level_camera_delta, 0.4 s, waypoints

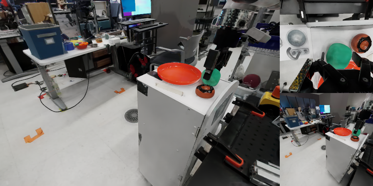R 264 249 455, -16 98 -14, -73 -21 -65, 76. Camera 277, 0 57 82, 100 1 0

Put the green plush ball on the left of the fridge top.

R501500501500500500440
